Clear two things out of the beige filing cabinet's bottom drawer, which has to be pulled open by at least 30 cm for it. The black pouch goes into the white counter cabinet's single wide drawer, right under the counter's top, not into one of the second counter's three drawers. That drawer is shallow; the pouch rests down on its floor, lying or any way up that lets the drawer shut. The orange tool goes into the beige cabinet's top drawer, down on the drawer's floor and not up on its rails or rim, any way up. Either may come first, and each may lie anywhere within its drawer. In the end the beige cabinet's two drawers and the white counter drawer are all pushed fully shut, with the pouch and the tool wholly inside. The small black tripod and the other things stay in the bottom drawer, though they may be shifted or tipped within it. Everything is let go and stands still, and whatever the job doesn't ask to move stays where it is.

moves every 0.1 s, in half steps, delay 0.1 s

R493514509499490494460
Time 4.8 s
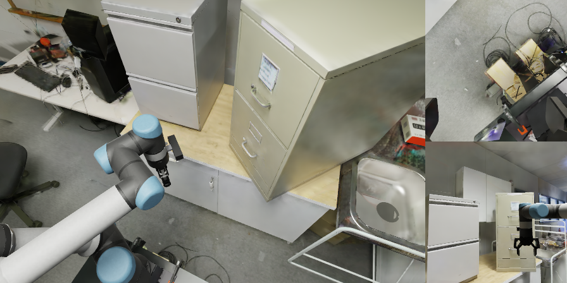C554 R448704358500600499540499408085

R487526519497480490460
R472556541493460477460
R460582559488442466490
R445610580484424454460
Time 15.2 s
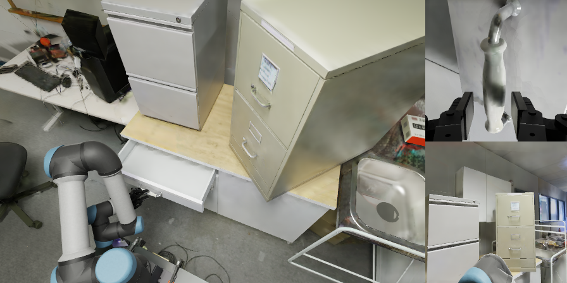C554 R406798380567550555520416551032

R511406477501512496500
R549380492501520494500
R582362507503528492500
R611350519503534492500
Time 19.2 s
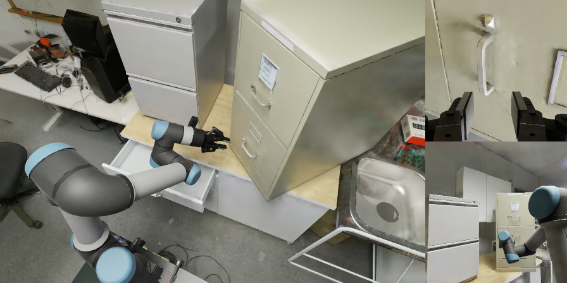C554 R510708398590543508541411521032

R587564501
R595570502
R593564502
R586556503
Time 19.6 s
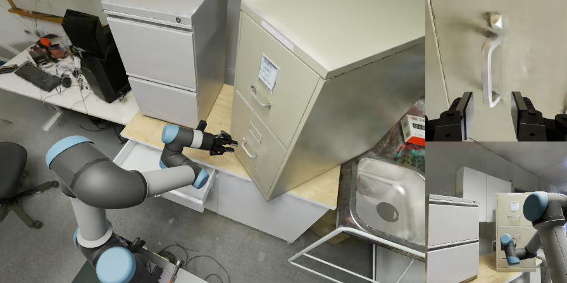C554 R520715399590543508541411521032

R572544503
R560534504
R542522502
R526514501
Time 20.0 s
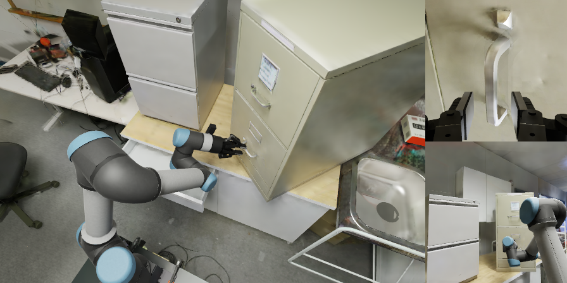C554 R529721399590543508541411521032

R514508500
R508504501
R504502501
hold
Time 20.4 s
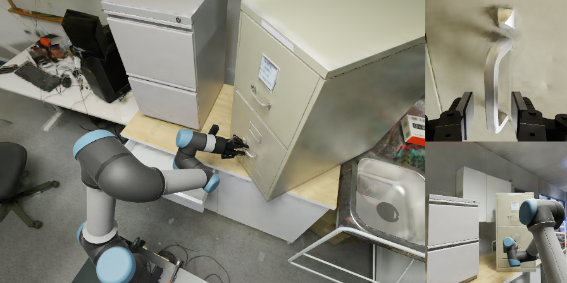C554 R531722399590543508541411521032

hold
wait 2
R502502500500500500483
R504504501500500500483
R502504500500500500469
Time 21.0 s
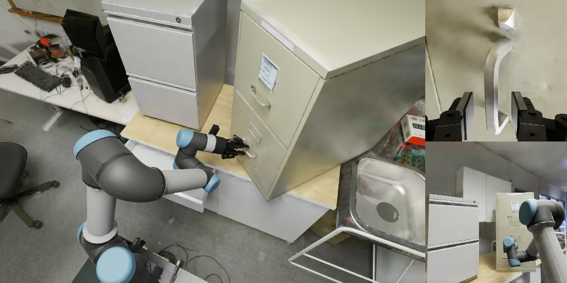C554 R531722399590543508541411521032

R502504500500500500469
R500502500500500500481
R500500500500500500485
R494500497500500500488
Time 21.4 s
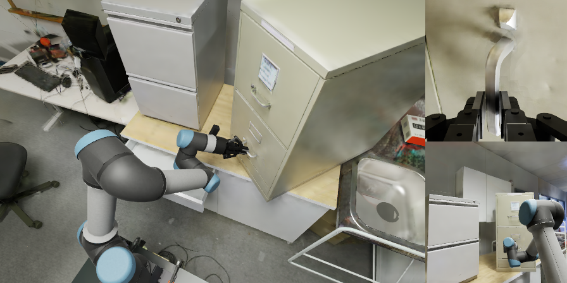C554 R532722399590543508541411521012

R494500497500500500488
R494500497500500500488
R496500497
R496500497
R496500497
R496500497
R487500494
R479500489
R456500478
R438500468
R409500454
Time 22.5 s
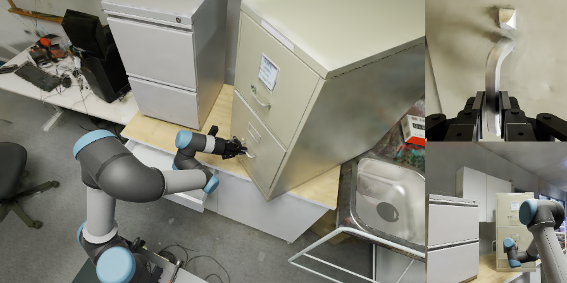C554 R530723398590543508541411521012

R387500441
R364500430
R349500422
R342500417
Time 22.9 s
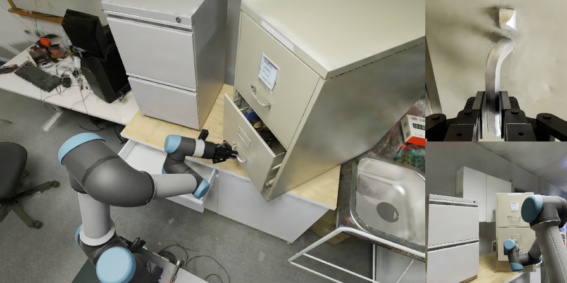C554 R518723392590543508541411521012

R336500414
R334500412
R334500412
R338500412
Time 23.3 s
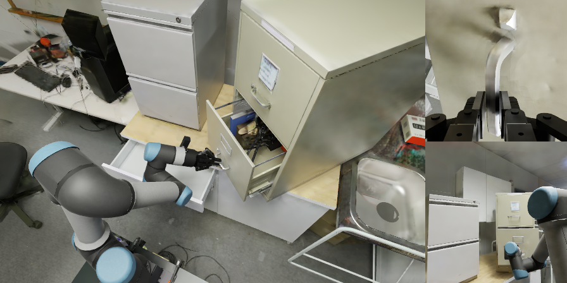C554 R499723383590543508541411521012

R342500415
R359500423
R374500429
R402500445
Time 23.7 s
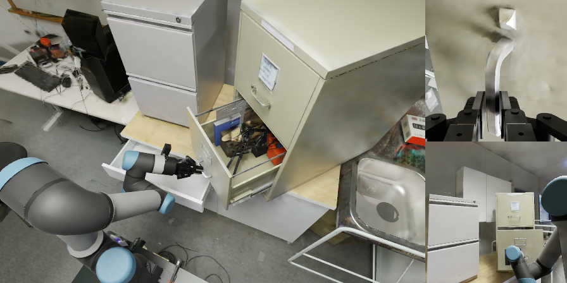C554 R480723374590543508541411521012

R427500456
R452500469500502498520
R471500478500502498520
R482500484500502498520
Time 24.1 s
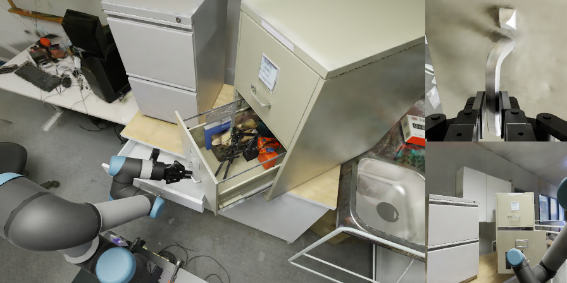C554 R471723369590543509541411520012

R490500487498500500520
R493500491498500500512
R495498493
R497498496
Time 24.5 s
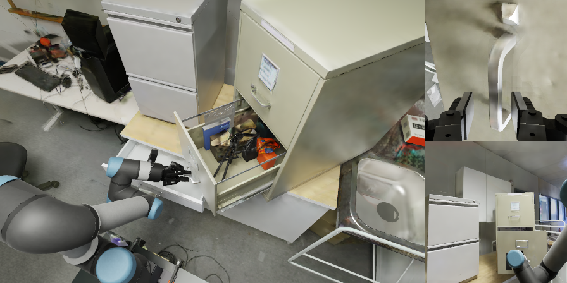C554 R469723367590543508541411521032

hold
hold
hold
hold
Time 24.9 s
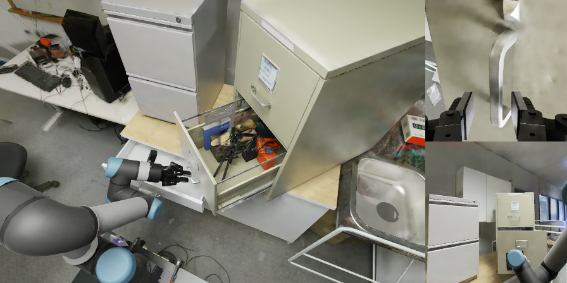C554 R469722367590543508540411521032

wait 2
R484492502
R466484500
R452464498500500502500
R444448497499500504500
R452420494498496512500
R463400491495494522500
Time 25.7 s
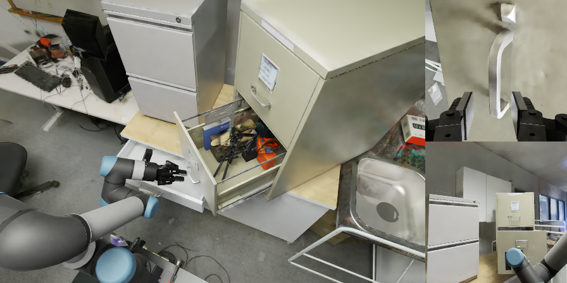C554 R464719366590544508541412522032

R478380485494492531540
R486368482491490539540
R493356475490490547540
R498348469487490553540
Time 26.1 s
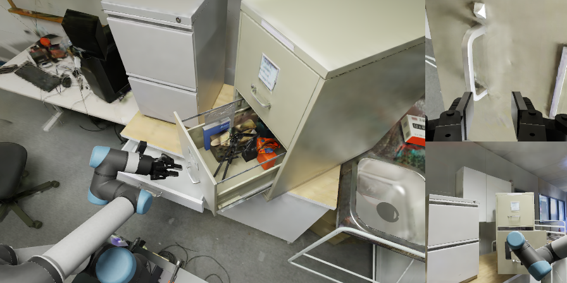C554 R461706366584554509550418526038

R502338466486490561540
R505330462485490567527
R517326464484490575514
R525324465483490581514
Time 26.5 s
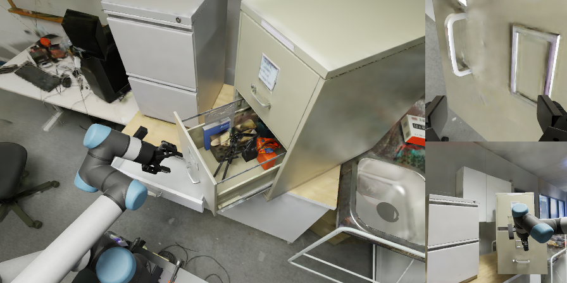C554 R461688363567573509567434533077

R544338472485490585500
R561354480484490589500
R570392489487490585500
R577424496490492579500
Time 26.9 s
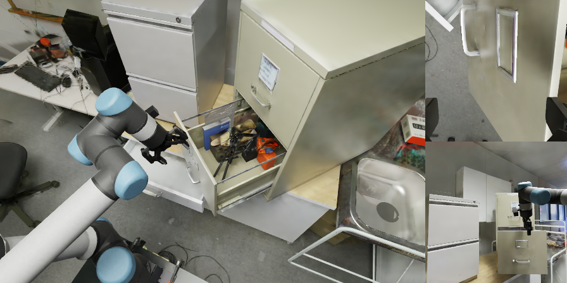C554 R466668360538592505584463541085

R571472499491494567500
R564508500492494558500
R546548500495496542500
R532576500496498528500
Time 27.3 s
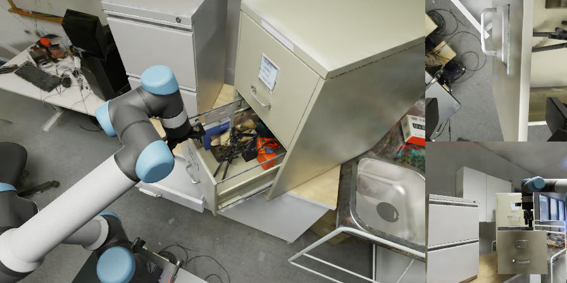C554 R474663360509600501589491545085

R516586498498500516500
R506590497499500508500
R493572491
R483552488
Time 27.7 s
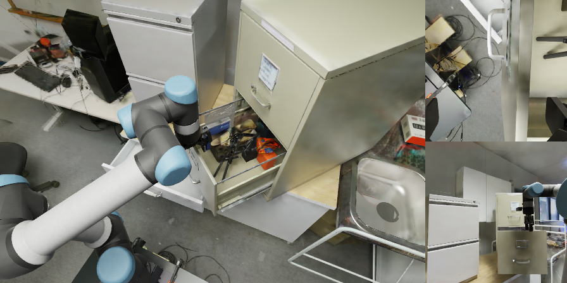C554 R476672360500600500589500546085

R476532483
R470518482
R461510477
R451504471
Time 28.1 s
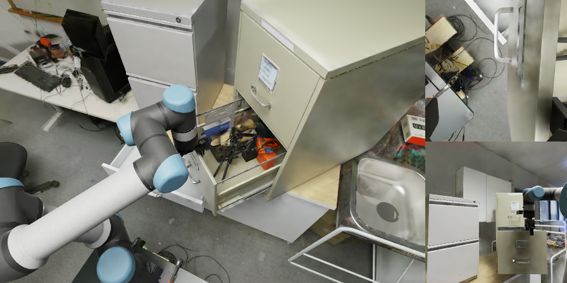C554 R474677358500600500589500546085

R425502460
R402502447
R376502433
R357502425
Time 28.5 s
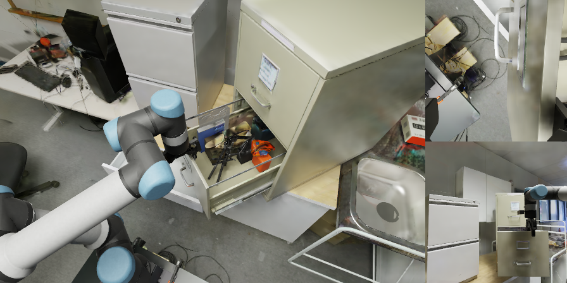C554 R466677354500600500589499546085

R357502425
R364504428
R389504441
R412504452
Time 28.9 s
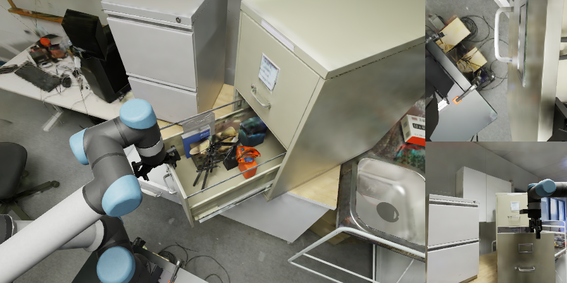C554 R449677345500600500589500546085

R447482471
R476462485
R508436501
R532416514
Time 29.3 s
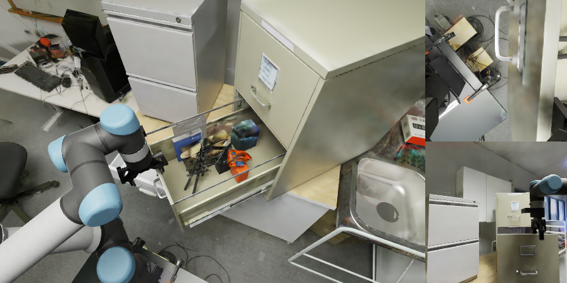C554 R442675341500600500589500546085

R574410534504500499500
R609412549508502497500
R645434563515502496500
R672456571519502494500
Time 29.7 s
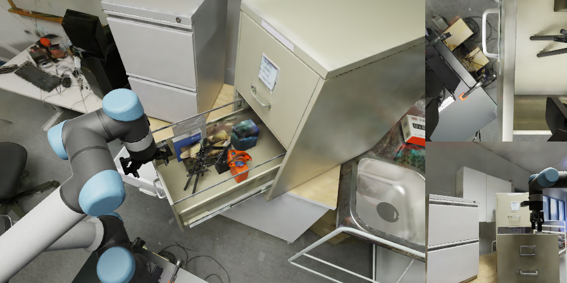C554 R449665345501600502589499546085

R692490578523500493500
R703516579525500491500
R707542580528500490500
R710560578530498488500
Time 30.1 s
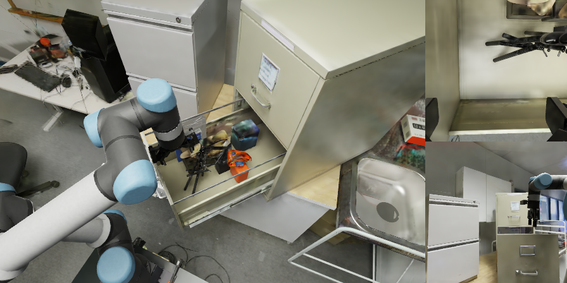C554 R470662354503599511589492545085

R708574576530498488500
R708586572530498488500
R703600567530498490500
R698612560530498490500
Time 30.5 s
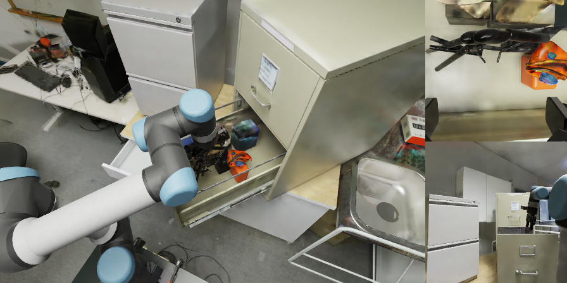C554 R495670364508597523588482545085

R676622543525496493500
R656628529521496495500
R615618513514496498500
R582606505510498499500
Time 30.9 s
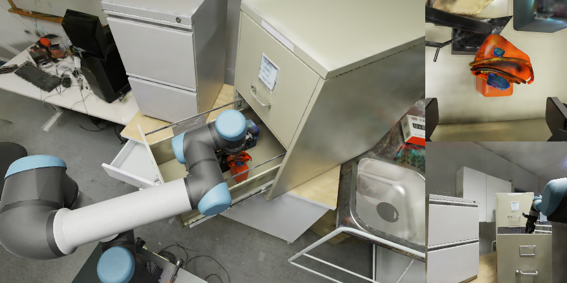C554 R516683370511593534586474544085

R550578501
R529552498
R516532498
R508518497
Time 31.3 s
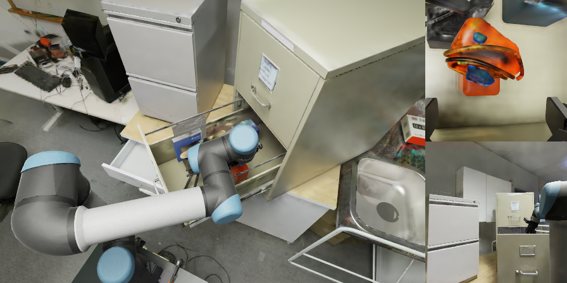C554 R523693371511592537585472544085

R506512497
R504508497
R504506497
R502504498
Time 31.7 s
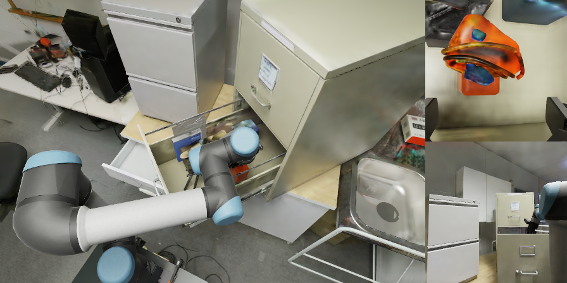C554 R524695370511592537586472543085

hold
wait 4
R502512502492502501500
R502526502484504500500
R503552506470506500500
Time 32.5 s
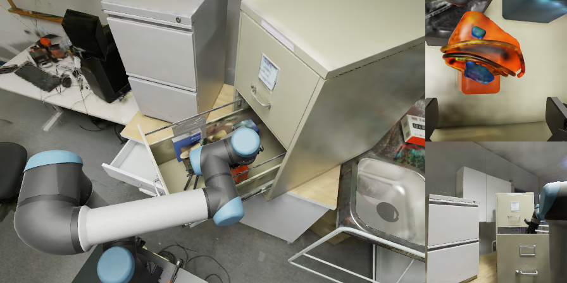C554 R524696370511593536586473543085

R505572509460510501500
R507588511457510504500
R508596513459508507500
R508596515466506512500
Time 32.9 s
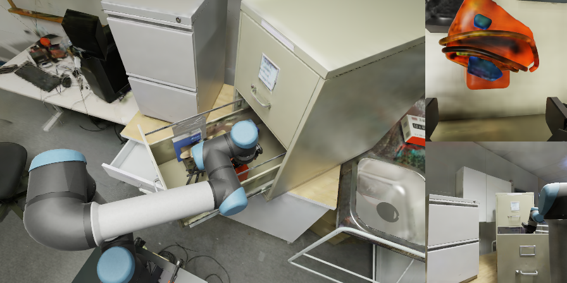C554 R525704371511597522588480543085

R508596515474504517500
R506590513480502517500
R504586513484500518500
R503578510488500517500
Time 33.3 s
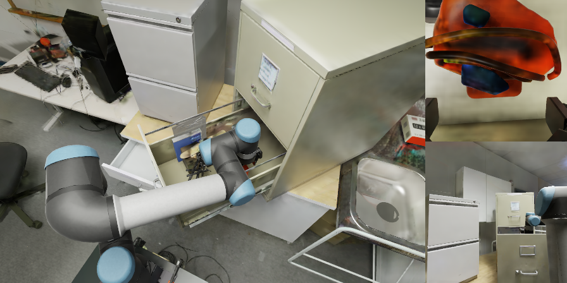C554 R526716372505599510590491543085

R503574510492498513500
R501562508495498509500
R501554506495498507500
R499538504497500506460
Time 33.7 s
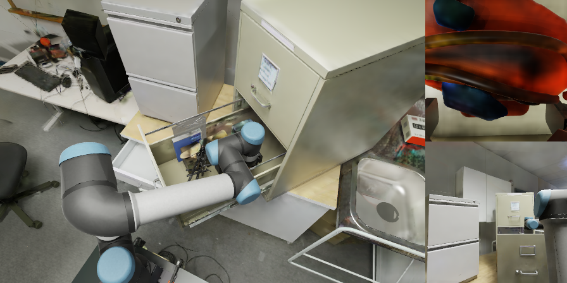C554 R526725373499600506590498544085

R499526504497500504460
R499516504500500502460
R497510504
R497506504500498500460
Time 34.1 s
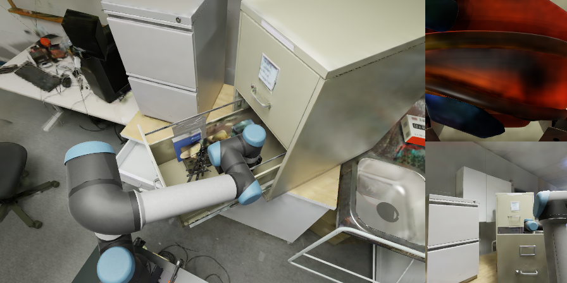C554 R527728373497600505590500543065

R497504504500498500460
R496498501500498500460
R496498501500498500460
R496498501500500500460
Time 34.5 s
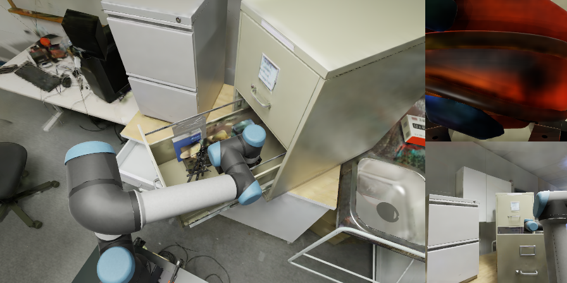C554 R527729373498600505590500544052

R496498501
R501484490494500497490
R507470481489500494490
R508436473490498487490
R508406469493498477490
R502370470502498468490
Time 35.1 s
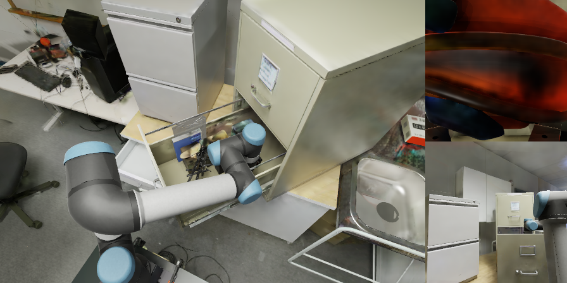C554 R527726371499600502590500544052

R497344473511498463490
R482320485515502466490
R466302496514506470490
R445294519516512474490
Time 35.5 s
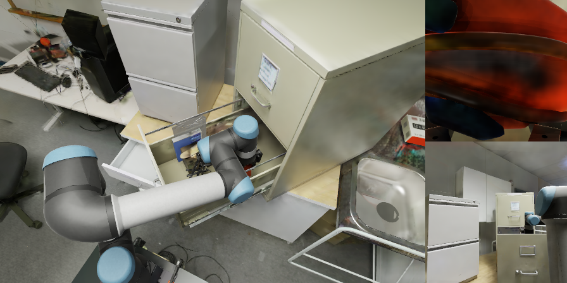C554 R527710368512599504589488544052

R428288539517520476490
R407296562521524479490
R391304578523528481490
R375322594524532485490
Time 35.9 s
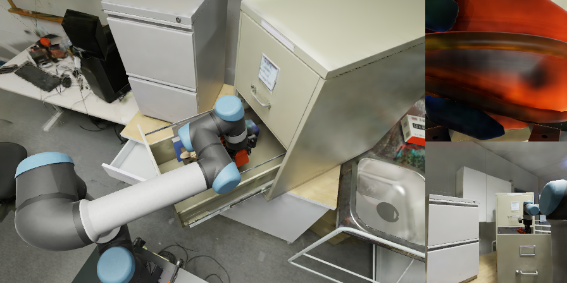C554 R519687372521597509590477536052

R361336607526534489490
R347360617525534493490
R338376624525534495490
R330402629524534499490
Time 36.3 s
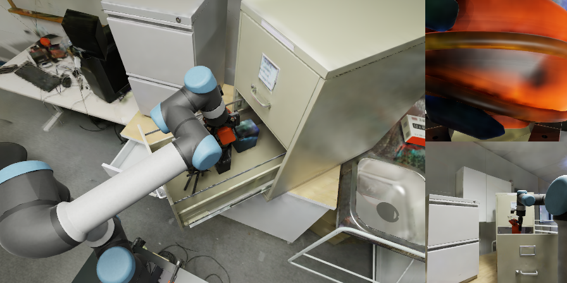C554 R504669385527595515593470521052

R323420632522534501490
R317450633520534503490
R315474635518534504490
R315504633513534508490
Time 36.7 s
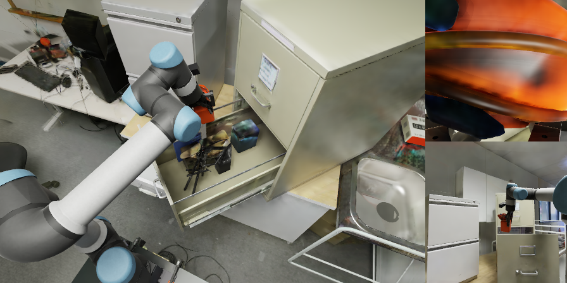C554 R483660401529594519595470504052

R315526631511534509490
R318550627509534511490
R321568622507534511490
R323584618505534511490
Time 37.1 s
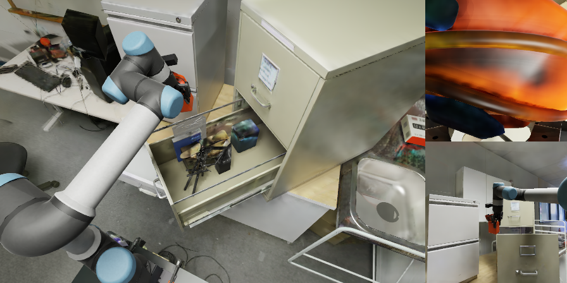C554 R461664417528594519596474489052

R328594614503534510490
R330604611503534510490
R333612607501534510490
R337618606501534510490
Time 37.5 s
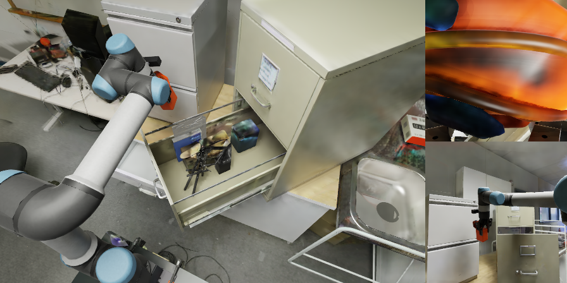C554 R441676431525595515594479475052

R339624604501534510490
R342628600501534510490
R342632600500532512490
R344636598500532512490
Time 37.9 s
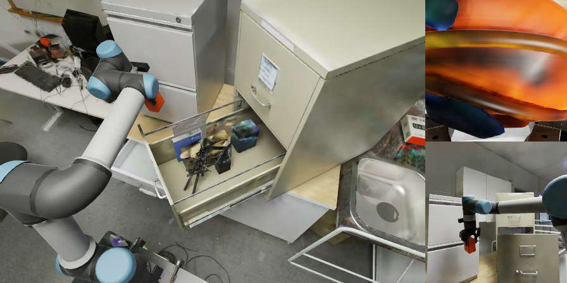C554 R421692443523597511591483462052

R346638597500532512490
R350642595500532512490
R353646594500532512490
R357652592500532512490
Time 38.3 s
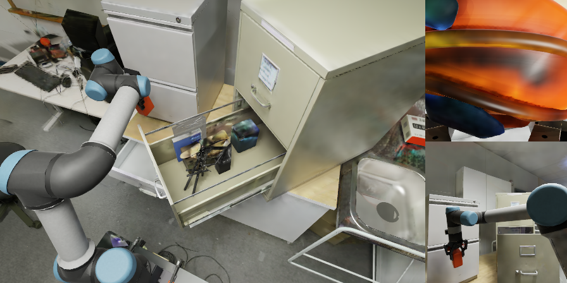C554 R403709454519598507585487450052

R363658591500532514490
R371666588502532518490
R382674587501530520490
R399676576501526522490
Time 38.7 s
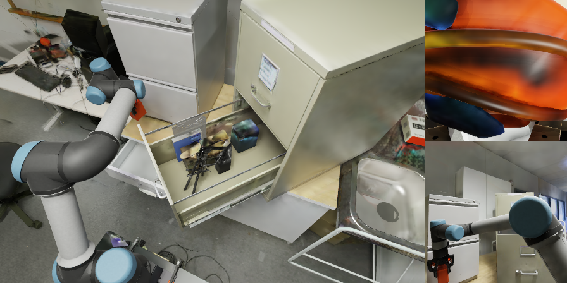C554 R387729465514599505578492438052

R416674568501522520490
R441648549500516516490
R461622535500512512490
R477580521501506506490
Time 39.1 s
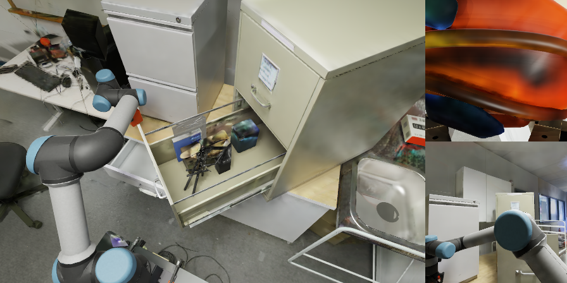C554 R377751473506600503572498431052

R486546514
R491522509
R493508505
R496502503
